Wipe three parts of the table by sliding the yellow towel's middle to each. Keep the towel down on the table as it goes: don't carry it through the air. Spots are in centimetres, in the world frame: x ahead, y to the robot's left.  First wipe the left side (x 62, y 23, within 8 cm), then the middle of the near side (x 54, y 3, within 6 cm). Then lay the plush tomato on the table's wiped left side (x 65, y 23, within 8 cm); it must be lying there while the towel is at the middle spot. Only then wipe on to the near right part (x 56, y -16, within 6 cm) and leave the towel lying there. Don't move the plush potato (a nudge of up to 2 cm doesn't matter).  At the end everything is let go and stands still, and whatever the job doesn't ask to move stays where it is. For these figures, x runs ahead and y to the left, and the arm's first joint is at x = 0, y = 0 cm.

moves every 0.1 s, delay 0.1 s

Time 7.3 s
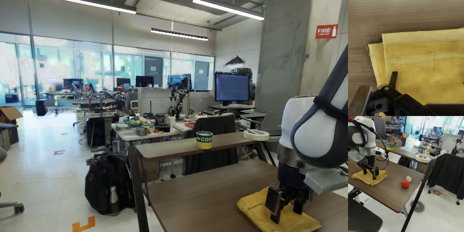C510 R581596362500600500408500462090e610435303

R508501490
R508501490
R508501490
R508501490
R508501490
R508501491
R507501491
R507501491
R507486491
R507470491
R512447496499495499500
R516425502500493499500
R534428521500489500500
R551440535500486500500
R567463548499482499500
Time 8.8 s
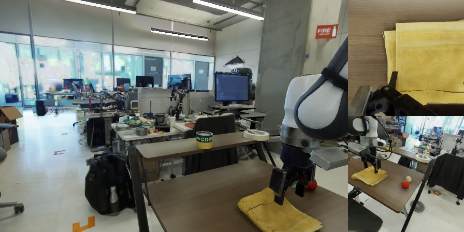C510 R586578367500600500411500455090e617428300

R573482555499480499500
R570493561499478500500
R565499565499478500500
R559507567499479500500
R555514567500481500500
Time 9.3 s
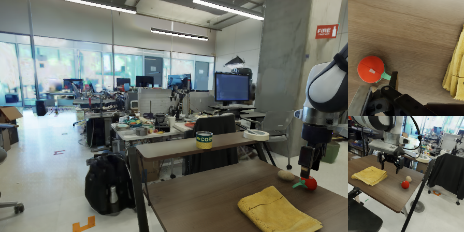C510 R615573388500600500424500435090e631428304

R542521556500486500500
R531526545500490501500
R514520529499493500500
R503512519499495500500
R497504512500496500500
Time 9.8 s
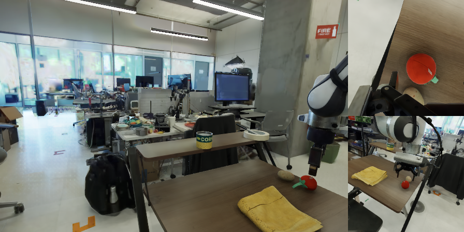C510 R628580402500600499431500428090e637438312

R496498509500497500500
R499496506500497500500
R501496505
R501498504
R501499502
